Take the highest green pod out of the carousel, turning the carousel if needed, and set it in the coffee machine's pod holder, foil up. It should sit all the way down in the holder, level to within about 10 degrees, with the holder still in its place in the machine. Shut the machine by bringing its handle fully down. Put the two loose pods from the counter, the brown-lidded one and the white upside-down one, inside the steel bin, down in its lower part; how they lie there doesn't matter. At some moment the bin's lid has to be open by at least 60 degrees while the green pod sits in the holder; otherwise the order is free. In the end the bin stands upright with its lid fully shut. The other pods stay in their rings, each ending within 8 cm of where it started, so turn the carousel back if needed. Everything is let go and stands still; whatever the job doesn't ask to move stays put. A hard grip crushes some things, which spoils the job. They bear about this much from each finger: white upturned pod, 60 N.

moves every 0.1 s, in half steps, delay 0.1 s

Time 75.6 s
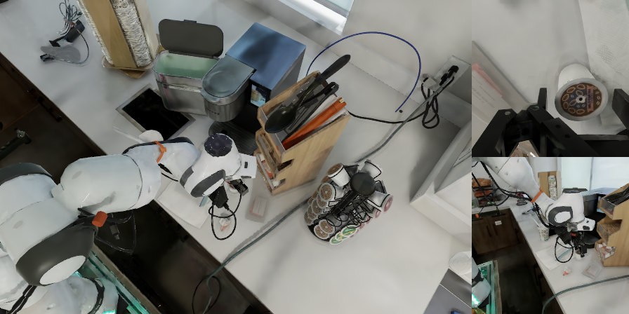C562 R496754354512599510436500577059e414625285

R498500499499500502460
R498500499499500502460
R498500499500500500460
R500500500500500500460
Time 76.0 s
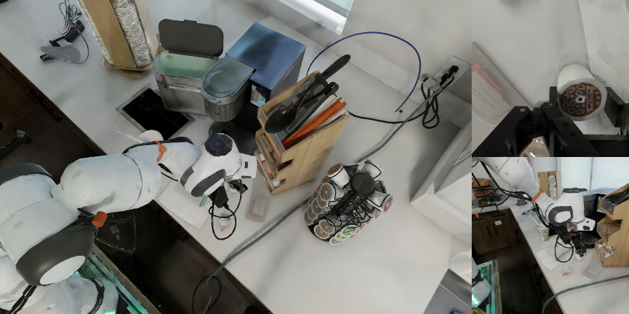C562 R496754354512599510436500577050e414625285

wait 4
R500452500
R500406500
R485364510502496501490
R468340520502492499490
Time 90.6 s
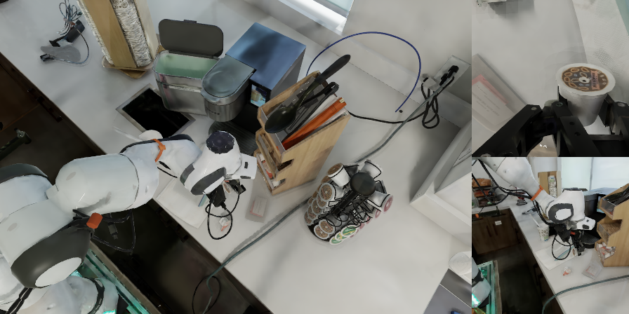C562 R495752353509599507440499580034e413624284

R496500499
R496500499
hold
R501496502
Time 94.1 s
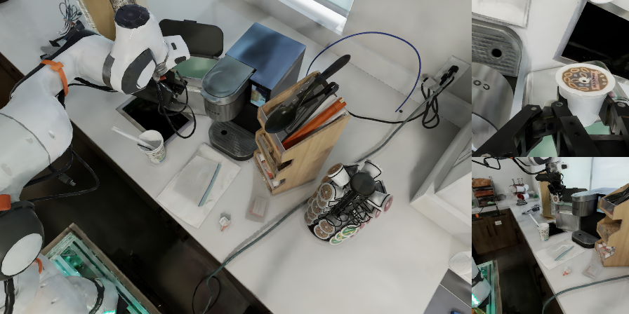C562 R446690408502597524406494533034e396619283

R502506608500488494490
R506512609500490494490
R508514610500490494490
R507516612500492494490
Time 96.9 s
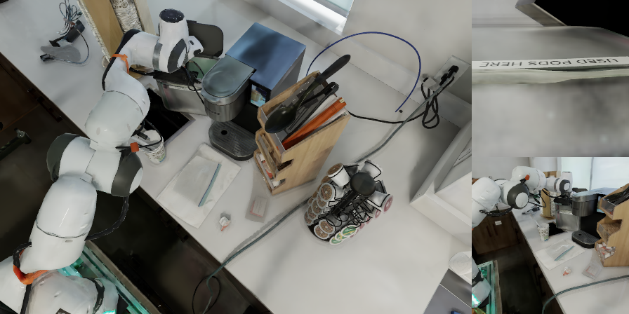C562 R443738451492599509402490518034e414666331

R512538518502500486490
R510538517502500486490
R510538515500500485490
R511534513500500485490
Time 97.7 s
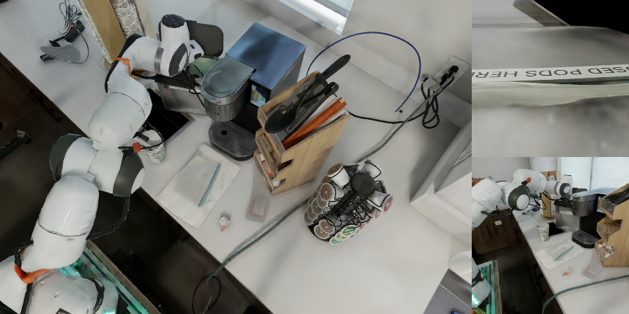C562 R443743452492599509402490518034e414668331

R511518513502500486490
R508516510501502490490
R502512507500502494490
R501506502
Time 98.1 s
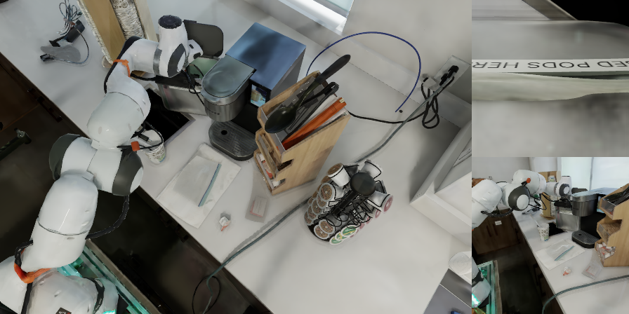C562 R444745453497600509401495516034e413669332

hold
R502496501
R502496501
hold
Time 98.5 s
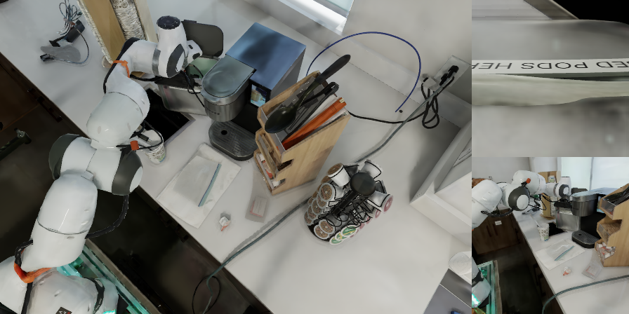C562 R445745453498600509402496518034e412669332

hold
hold
hold
hold
R499502498500500500524
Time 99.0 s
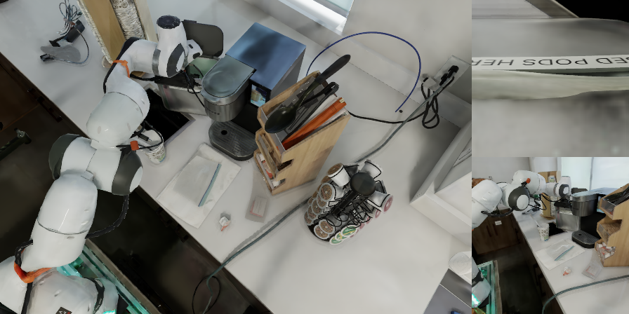C562 R445745454498600510402496518034e412669332

R499500498500500500524
R499500498500500500524
R499500498500500500517
R499500498500500500509
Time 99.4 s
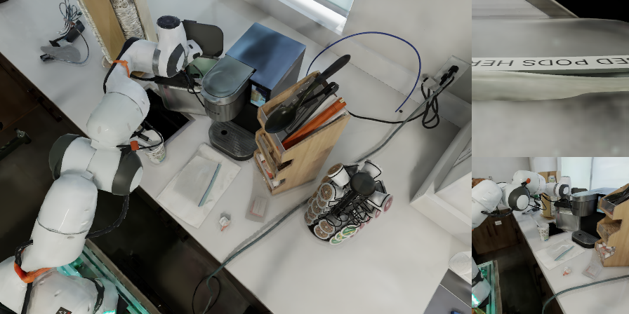C562 R445745454498600510402496518058e412669332

hold
hold
hold
hold
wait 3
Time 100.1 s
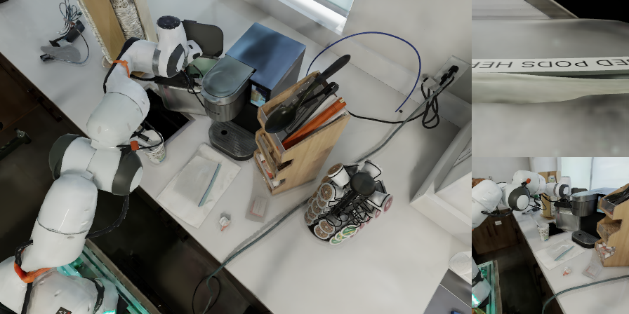C562 R445746453498600509402496518058e412669332

R501450496
R502402492502500501500
R501360488506500500500
R498336483508500500500
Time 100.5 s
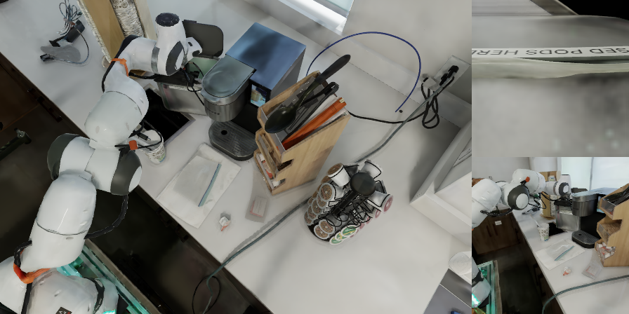C562 R445740454499599511402497518058e412667331

R494330478513500499500
R487336472515500500500
R480346466514500502500
R476350467514500504500
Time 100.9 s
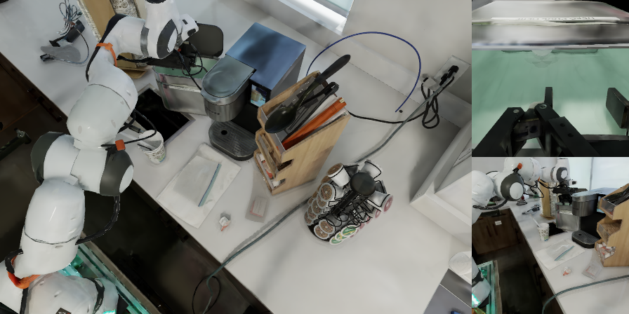C562 R446714454503598519402499518058e411655326

R480368476514512508500
R487384486515522512500
R496420499516534519500
R504448509515540521500
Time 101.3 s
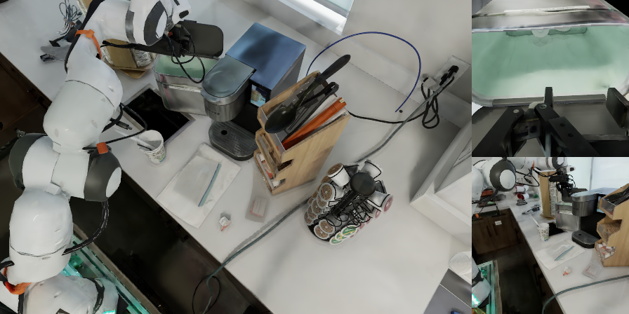C562 R445691451504596528404496527058e409645319

R509470519515544523500
R514480526517546521500
R514482531517548521505
R516484533517548521505
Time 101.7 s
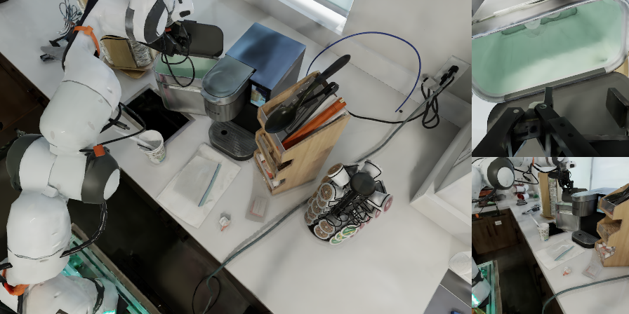C562 R448687454503594535414485548059e409644318

R514486533517548521500
R513488535519548522500
R513490535519548522500
R513490535517548521500
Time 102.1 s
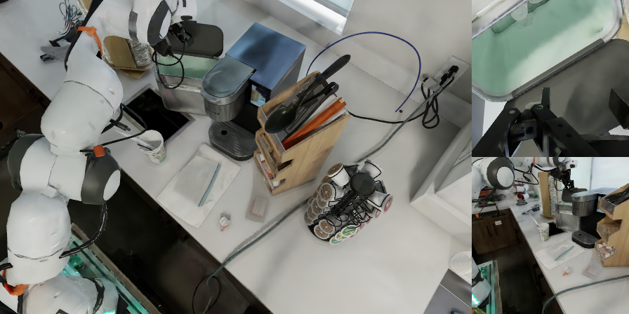C562 R451684457505591541428475564063e409644318

R514490533517548521500
R511488534517548521500
R513488537517546521500
R512490539518546519500
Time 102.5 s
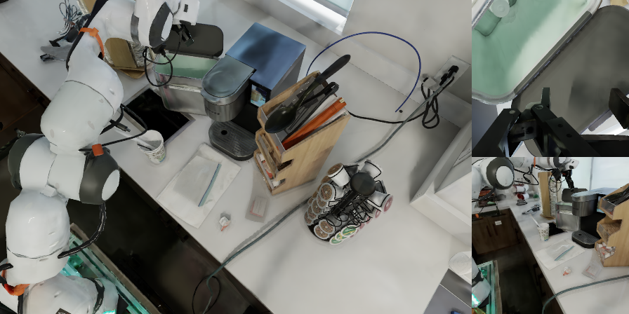C562 R454682461509587548452462579063e409644318

R514490539518548519505
R514490541518548519505
R515488543518548519505
R517486546518548519500
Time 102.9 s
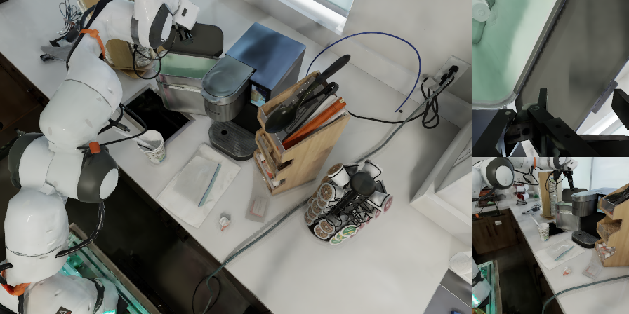C562 R457681464514585551473454584068e408645319

R518492548518542517500
R517498552517538515500
R511510544512524509500
R506518539507514506500
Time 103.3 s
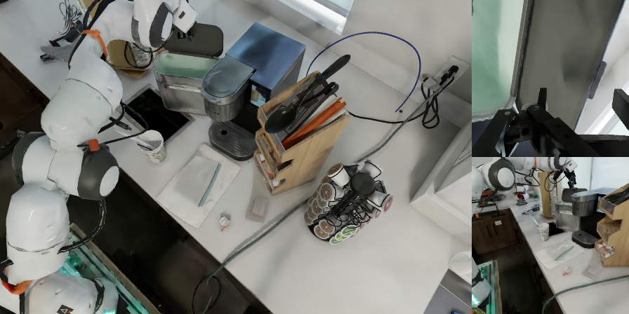C562 R460680468519582554497446584069e408648322

R500526531504506501500
R500526525
R499522520
R498522516
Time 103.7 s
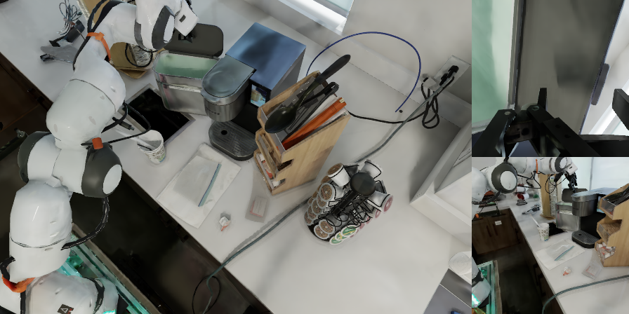C562 R460684470520582554500445584069e408650324

R497522512
R495522509
R495522509
R494522507
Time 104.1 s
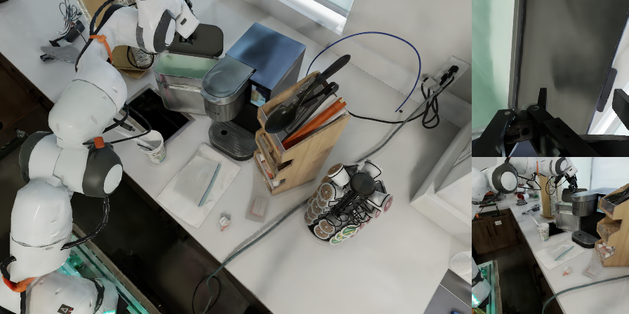C562 R460686471520582554500445583069e408651324

R494518507
R495512505
R495506505
R495502505
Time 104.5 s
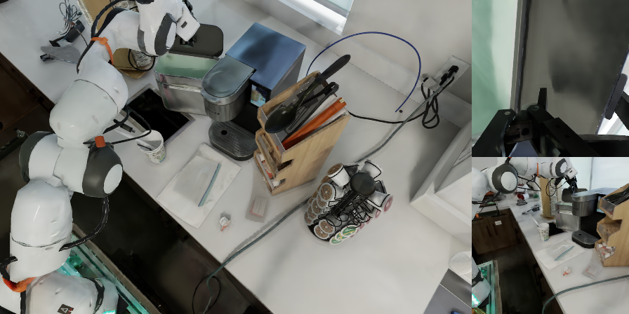C562 R460689471520581554500444583069e408651324

R495500505
R495500505
R495500505
R497500503
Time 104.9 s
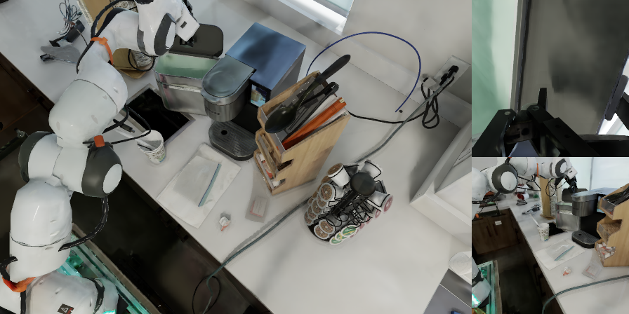C562 R460689472520581554500445583069e407651324

hold
hold
hold
hold
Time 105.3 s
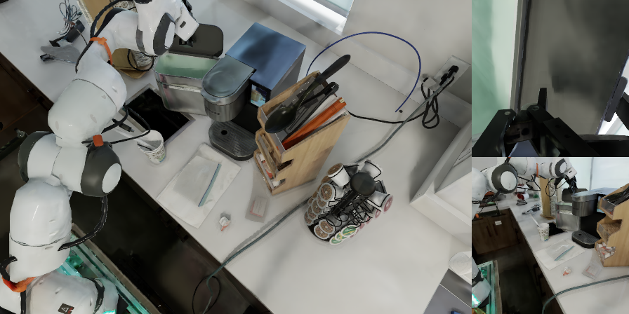C562 R460689472521581554500445583069e407651324

hold
hold
hold
hold
hold
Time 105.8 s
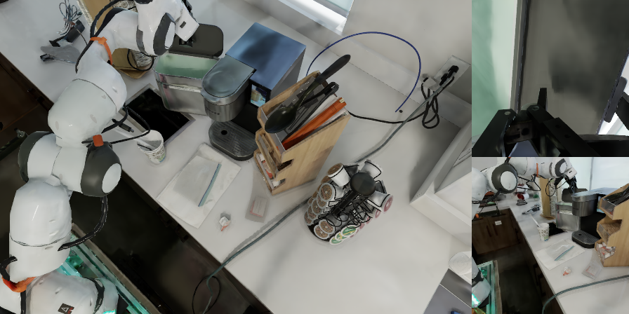C562 R460689472520581554500444583069e407651324

R496498484500498500495
R492496467500498500495
R488488451500498500479
R483482433499498502483
R476482413498498501471
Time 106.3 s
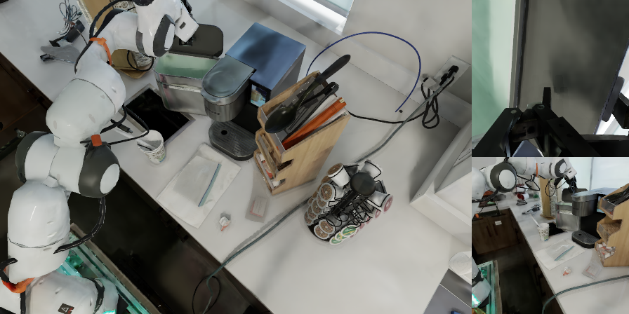C562 R459687471520580557500442582052e406647322

R472488397494498500481
R457504391494498500500
R443520389494496500509
R445544398494496500528
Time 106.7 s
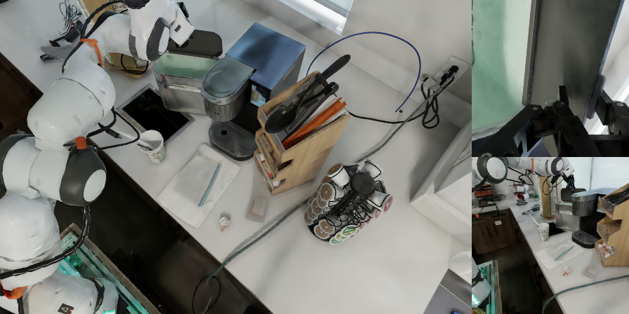C562 R457684463520580556501442582034e404639315

R449562403496498501526
R457572412496498499524
R464574420498498499515
R472552434498498499506
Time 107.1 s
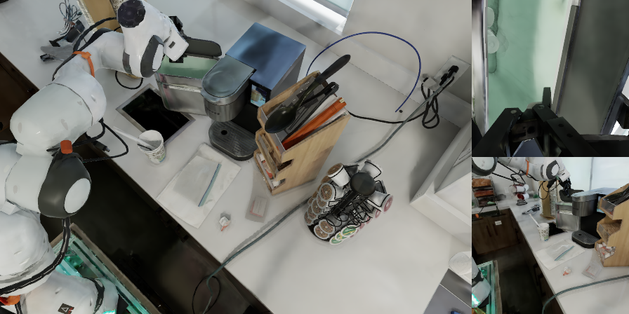C562 R452693453519581555501444583068e401631307

R475542439
R477534446
R480526453
R481522454
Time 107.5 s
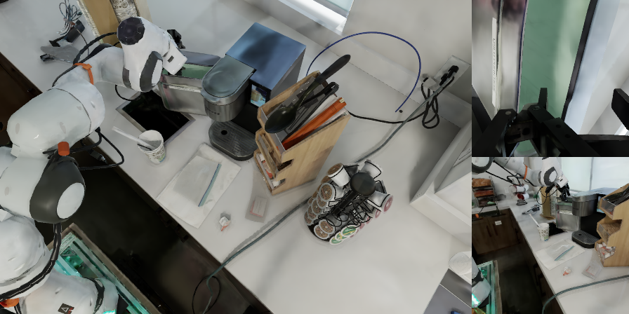C562 R451700448519581555501444583068e400629304

R481514455
R482508458
R482504458
R483500456
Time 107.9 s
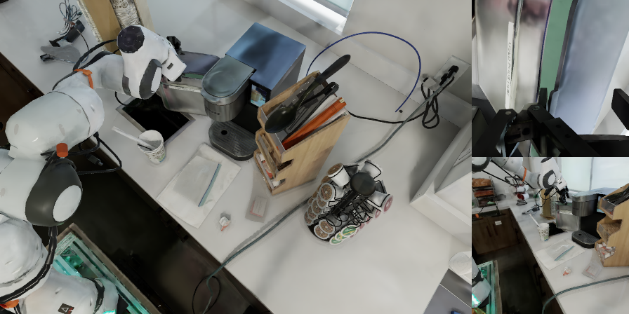C562 R450702446519581555501444583068e400628302

R481502455
R481500455
R482498458
R483496464
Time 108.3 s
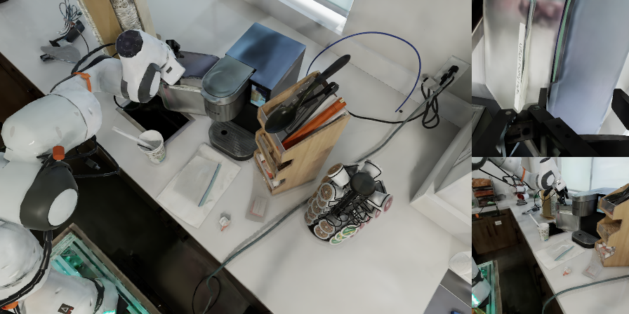C562 R450703442519582554501444583068e399627300

R486494469
R486496474
R485498477
R487498480
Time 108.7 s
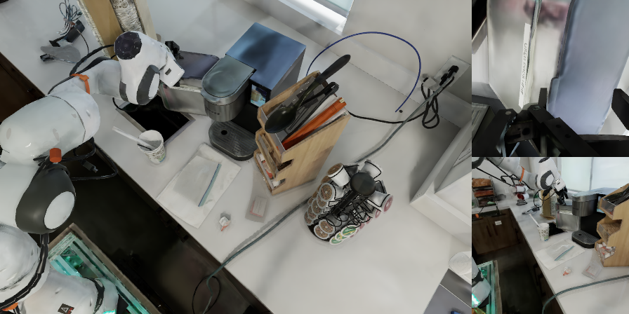C562 R450703441520581555502444583068e399626299

R487498480
R486498482
R489498487
R492498492
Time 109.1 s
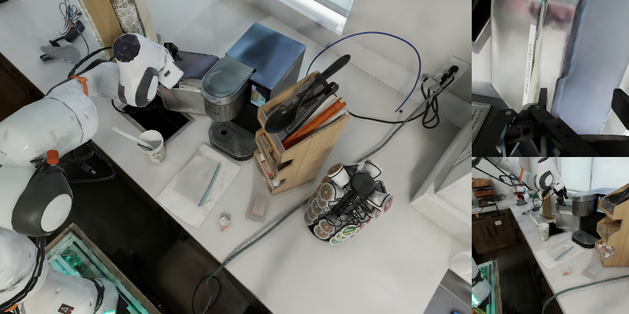C562 R448703439519581555500444583068e398625297

R497500497
hold
R501502504
R503502505
